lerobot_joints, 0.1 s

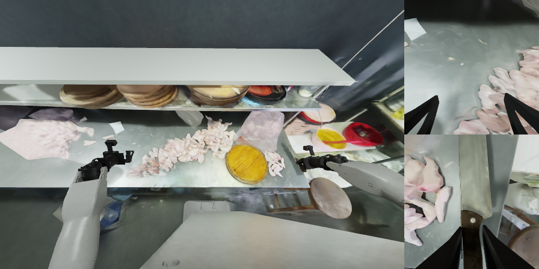R joints 25 -83 16 91 -75 -30 5, 401 -598 80, 32 6 -94, 16 -99 0, 27. L joints -29 26 29 -113 21 48 19, 420 523 182, 71 1 -71, 1 -100 -1, 89. Torso joints -73. Base. Head 0 58. Camera 161 62 821, 52 0 -85, 1 -100 1
{"right_j1.pos": 25.2, "right_j2.pos": -82.8, "right_j3.pos": 16.3, "right_j4.pos": 91.3, "right_j5.pos": -74.6, "right_j6.pos": -29.5, "right_j7.pos": 4.5, "right_grip.pos": 30, "left_j1.pos": -29.2, "left_j2.pos": 25.9, "left_j3.pos": 28.6, "left_j4.pos": -112.7, "left_j5.pos": 20.6, "left_j6.pos": 47.7, "left_j7.pos": 19.1, "left_grip.pos": 99, "t1.pos": -73.2, "forward.pos": 0.0, "left.pos": 0.0, "turn_left.pos": 0.0, "pan.pos": 0.0, "tilt.pos": 58.4}

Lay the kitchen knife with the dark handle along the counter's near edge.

{"right_j1.pos": 27.0, "right_j2.pos": -88.8, "right_j3.pos": 22.3, "right_j4.pos": 93.5, "right_j5.pos": -76.5, "right_j6.pos": -23.4, "right_j7.pos": 5.6, "right_grip.pos": 19, "left_j1.pos": -29.2, "left_j2.pos": 25.9, "left_j3.pos": 28.6, "left_j4.pos": -112.7, "left_j5.pos": 20.6, "left_j6.pos": 47.7, "left_j7.pos": 19.1, "left_grip.pos": 99, "t1.pos": -73.2, "forward.pos": -0.3, "left.pos": 0.0, "turn_left.pos": 0.0, "pan.pos": 0.0, "tilt.pos": 58.4}
